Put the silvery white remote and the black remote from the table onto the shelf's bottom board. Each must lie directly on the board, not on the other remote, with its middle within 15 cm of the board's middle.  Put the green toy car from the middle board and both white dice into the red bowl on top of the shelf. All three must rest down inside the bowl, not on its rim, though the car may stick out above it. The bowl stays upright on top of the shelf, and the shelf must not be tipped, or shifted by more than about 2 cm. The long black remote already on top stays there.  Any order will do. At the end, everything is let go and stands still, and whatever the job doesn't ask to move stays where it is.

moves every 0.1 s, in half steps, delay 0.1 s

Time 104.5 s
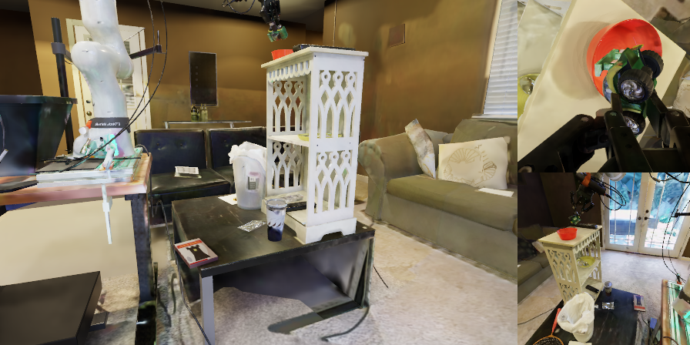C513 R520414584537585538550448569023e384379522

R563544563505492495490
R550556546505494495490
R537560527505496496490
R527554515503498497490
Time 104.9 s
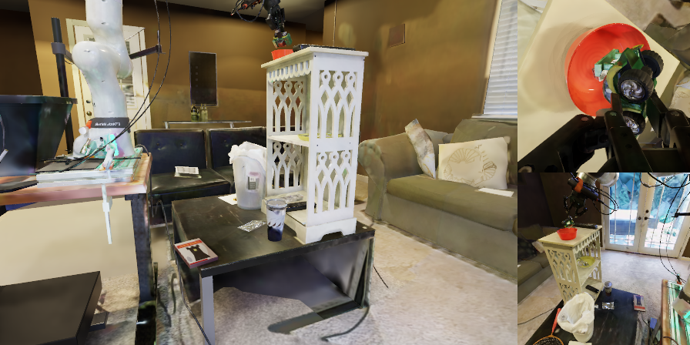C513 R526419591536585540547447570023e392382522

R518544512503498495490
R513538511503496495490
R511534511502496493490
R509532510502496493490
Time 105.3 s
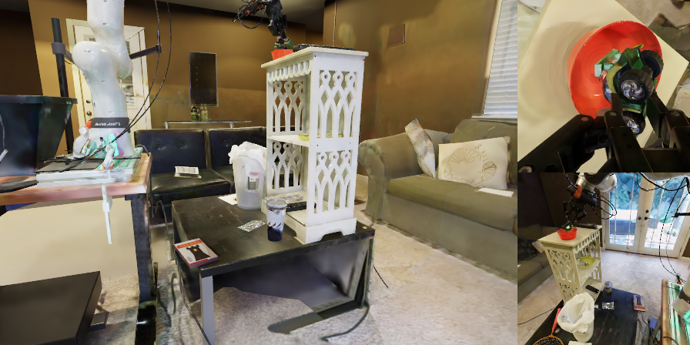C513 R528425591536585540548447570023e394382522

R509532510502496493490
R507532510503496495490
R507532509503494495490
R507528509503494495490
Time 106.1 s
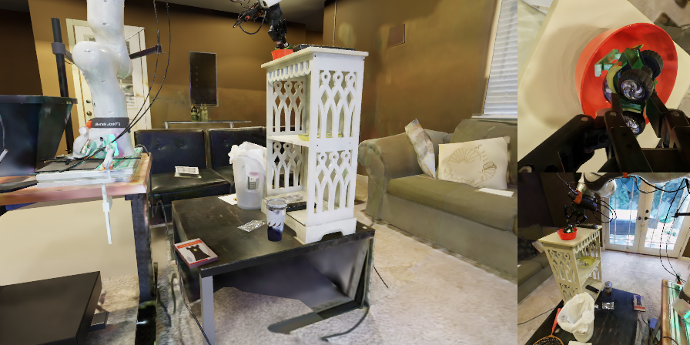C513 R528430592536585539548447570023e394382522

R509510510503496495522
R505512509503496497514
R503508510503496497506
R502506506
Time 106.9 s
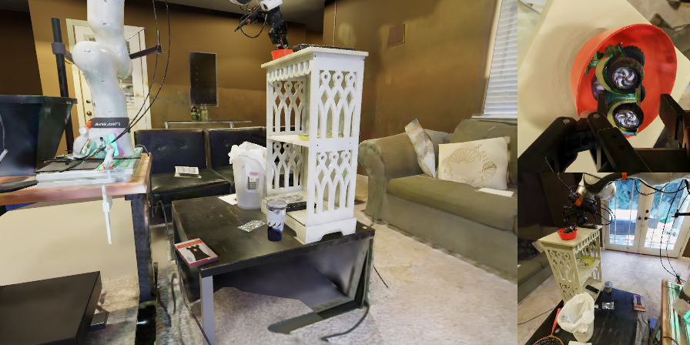C513 R529431593538583541545445570045e393382522

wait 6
R496478495
R491460490
R483428482
R472406475
R451394464
R434390458
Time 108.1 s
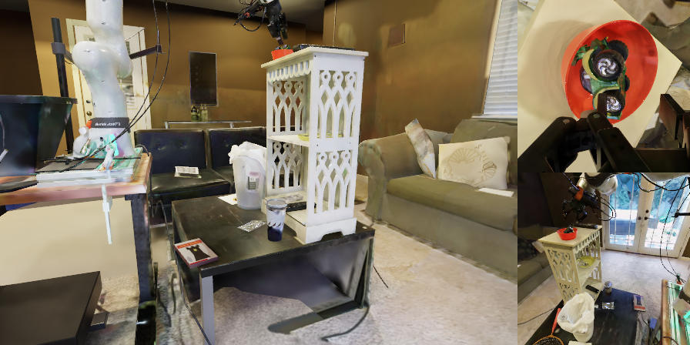C513 R528422592539582542544443570045e391381522

R419412454497500505538
R412436454497500505538
R417460457497500505535
R435486462497500505526
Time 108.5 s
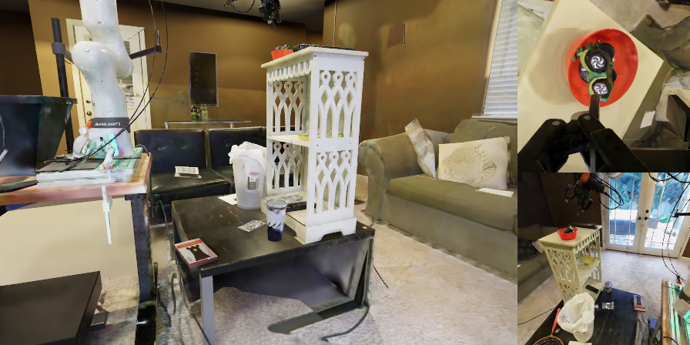C513 R519408588539582543544443569061e382379522

R442498464497500505518
R447504467497502503509
R451504466
R454504469
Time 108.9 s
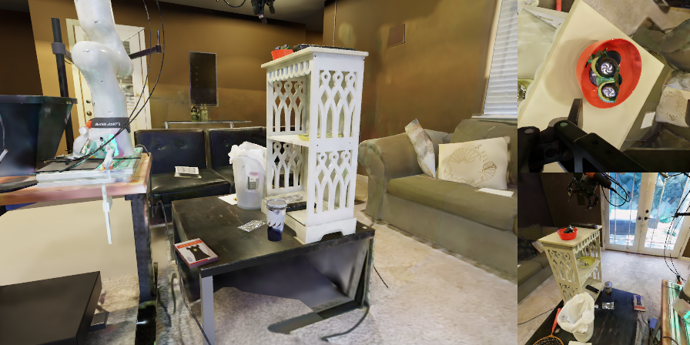C513 R512405585538582543544443569083e375378522

R457502471
R461502473
R464504475
R466504474
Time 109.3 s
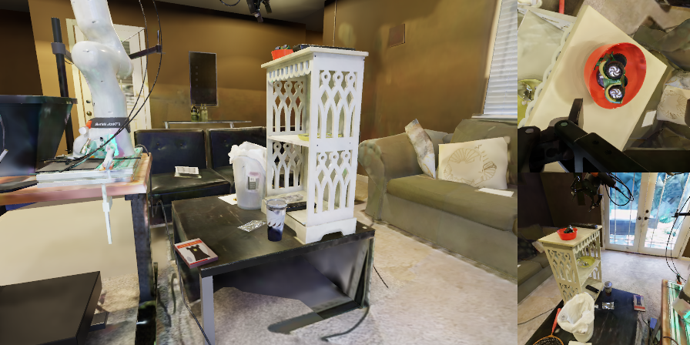C513 R508404583539582542544443569083e370377522

R466504476
R471504477
R476504482
R481506483
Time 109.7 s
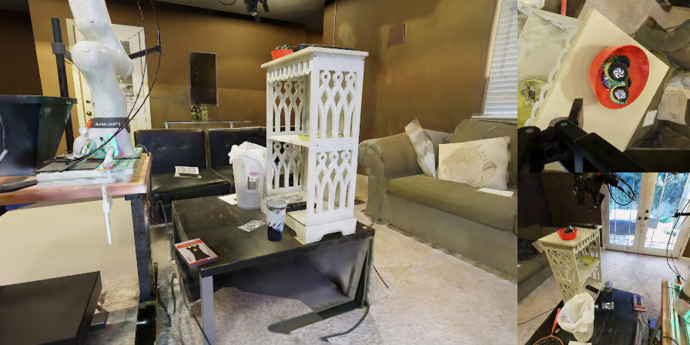C513 R506404582539582542544443569083e367377522

R484506486
R486506485
R486506485
R489504489
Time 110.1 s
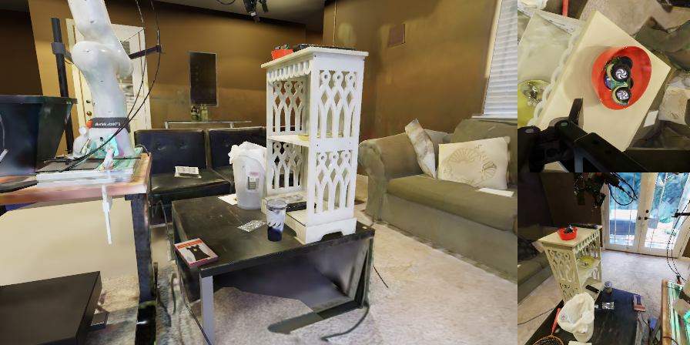C513 R505404581539582542545444569083e366377522

R492502492
R495500497
hold
hold
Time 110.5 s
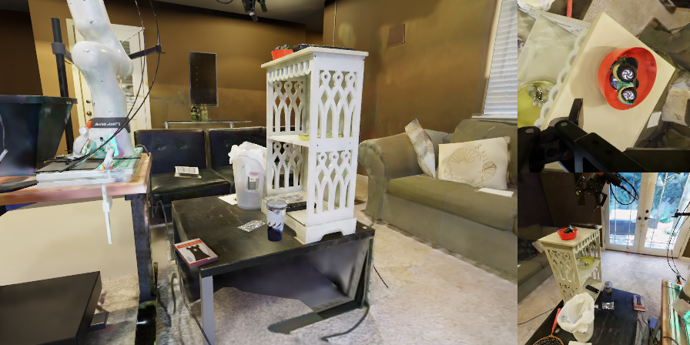C513 R503405580538583541546445570083e365377522

hold
hold
hold
hold
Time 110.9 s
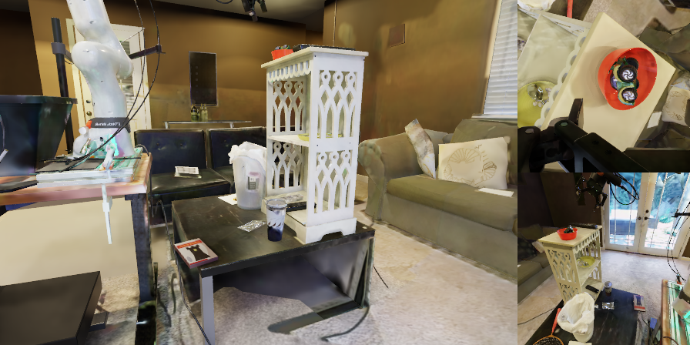C513 R503405580538583541546445570083e365377522

hold
hold
hold
hold
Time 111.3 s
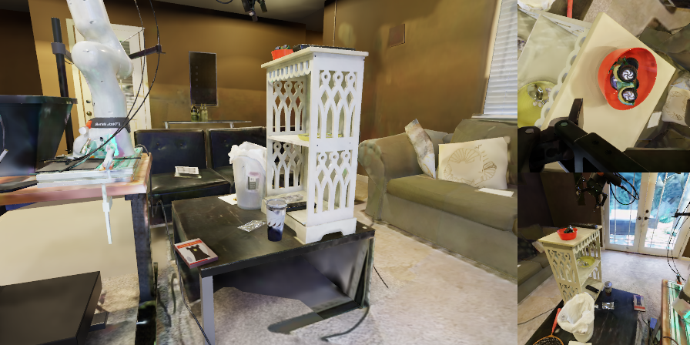C513 R503405580538583541546445570083e365377522

hold
hold
hold
hold
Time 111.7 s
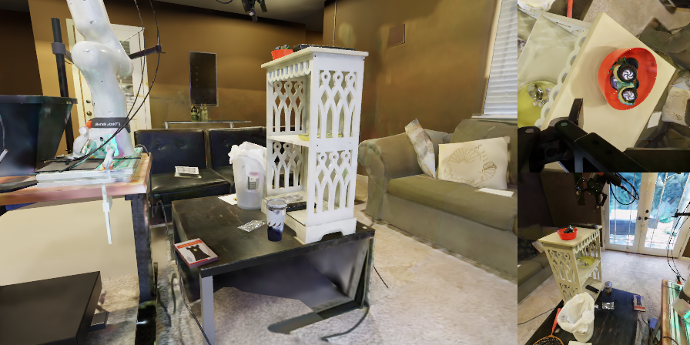C513 R503405580538583541546445570083e365377522

done
